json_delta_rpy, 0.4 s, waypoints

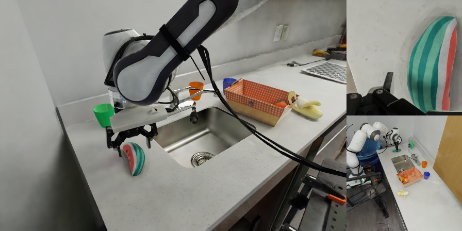R 641 207 36, -2 1 -100, 36 93 0, 88. Camera 240 451 431, 60 -62 -51, -73 -69 -1

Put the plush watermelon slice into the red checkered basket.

{"arm": {"position": {"x": 3.0, "y": -1.0, "z": -18.9}, "rotation": {"roll": -0.8, "pitch": -0.9, "yaw": -0.1}}}
